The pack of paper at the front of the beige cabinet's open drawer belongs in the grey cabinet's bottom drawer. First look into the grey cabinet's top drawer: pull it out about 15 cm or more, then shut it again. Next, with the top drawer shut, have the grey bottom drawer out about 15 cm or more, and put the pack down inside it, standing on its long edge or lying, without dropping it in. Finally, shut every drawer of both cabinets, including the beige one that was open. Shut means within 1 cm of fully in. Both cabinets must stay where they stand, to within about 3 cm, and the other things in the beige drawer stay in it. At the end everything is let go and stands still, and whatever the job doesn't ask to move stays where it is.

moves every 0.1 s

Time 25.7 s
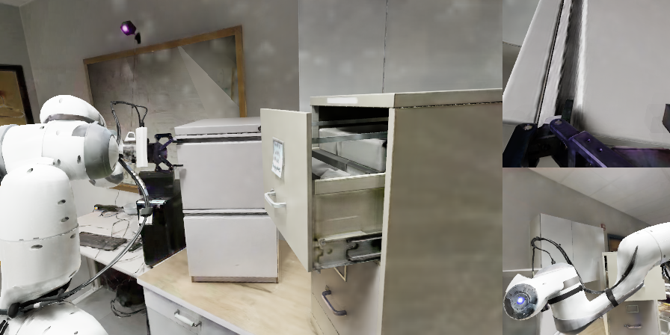C513 R434548535588515545497596473087e406519391

R502499524500496501500
R502499527500496501500
R503499530500495501500
R502499519500495502500
R501499507500494502500
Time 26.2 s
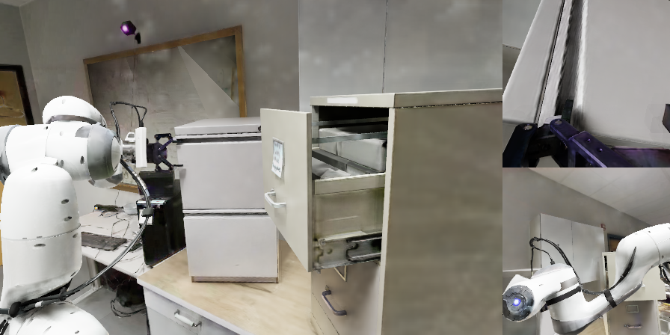C513 R434548535589515543497596473087e406520392

R491497496500494502500
R481495485500494502500
R481495484500495502500
R474495474500496501500
R470496467500497501500
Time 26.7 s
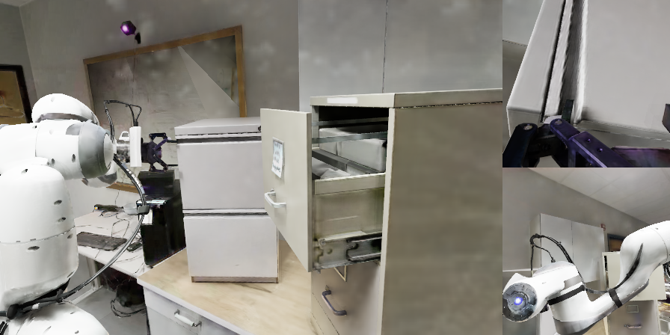C513 R428547532587516546497596473087e404518388

R471498466
R479515469
R489531473
R498546476
R502543481
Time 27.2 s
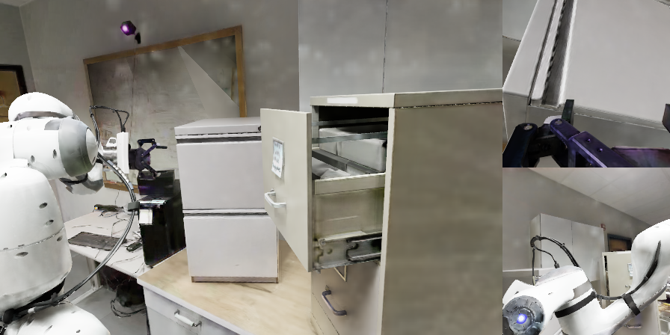C513 R421553524587516547498596471087e400517382

R502544484
R501543487
R500547489503499501500
R500539492503499501500
R500542494
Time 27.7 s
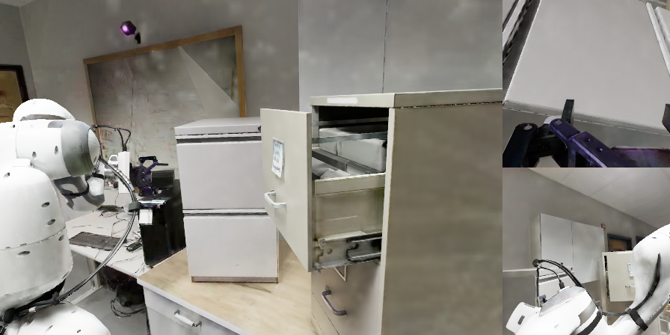C513 R421568521587517547498595470087e400517384

R501544496
R501549496
R501542497
R501544497
R501545497
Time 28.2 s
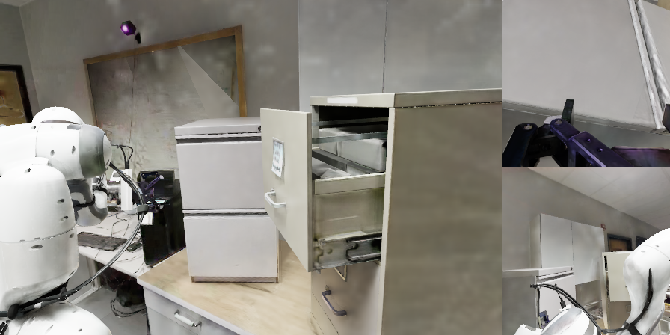C513 R421583521587517547498595470087e403519390

R501549497
R501541497
R501543498
R502545498
R503549499
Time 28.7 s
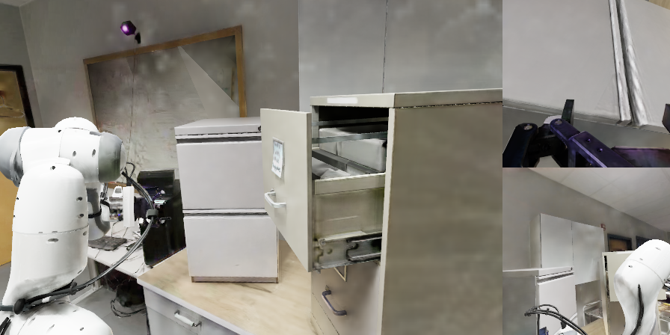C513 R421598521587517547498596471087e406523398

R503542498
R503543500
R503541502
R503539503
R503536504
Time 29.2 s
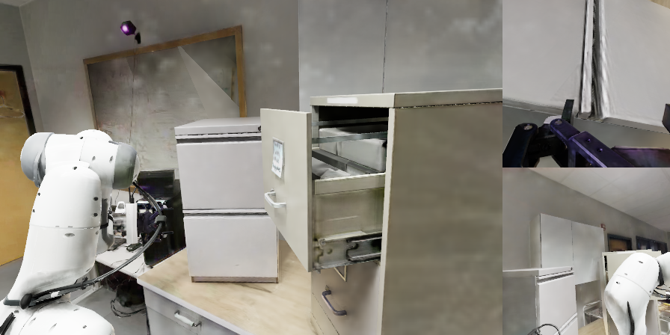C513 R421612522586516548498596471087e409528407

R503530504
R502521503
R504516504
R505512505
R506511506
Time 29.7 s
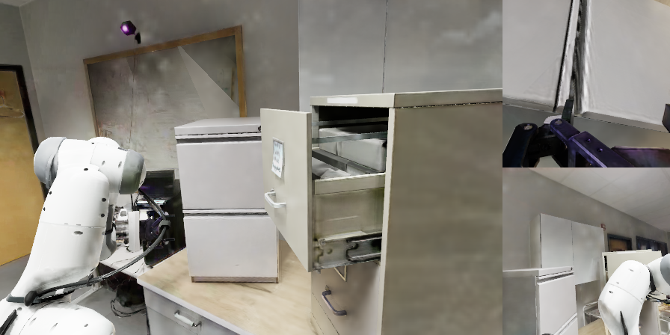C513 R421619523586516548498596470087e411532413

R506511505
R506512505
R505512505
R505511504
R504509503
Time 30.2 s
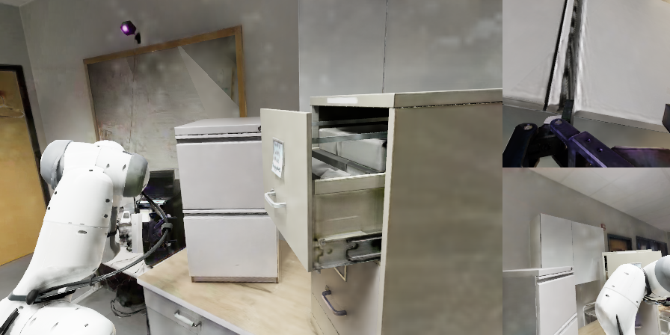C513 R423622525586517547498596470087e411534415

R503506501
R502504500
R502502499
R502502499
R503502499
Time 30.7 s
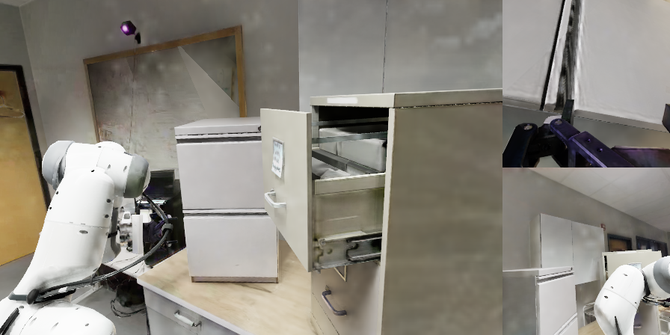C513 R423623526587516547498596471087e411534416

R502502499
R501502499
hold
hold
hold
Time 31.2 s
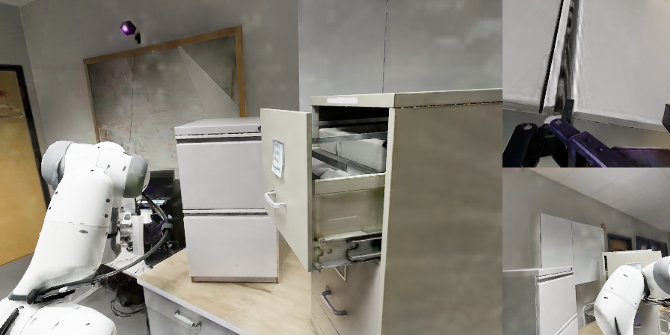C513 R423623526587516547497596473087e411535416

hold
R509501506
R517501512
R522501517
R522502521
R519503520
R515504519
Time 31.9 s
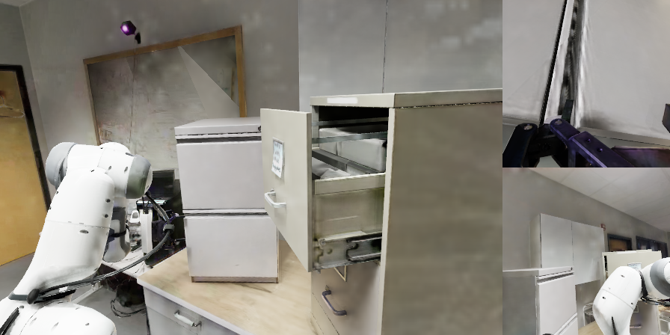C513 R430623530587514547498597475087e413535417

R512504517497499501500
R511504516497499501500
R509503516497499501500
R507502517497499501500
R505501517497499501500
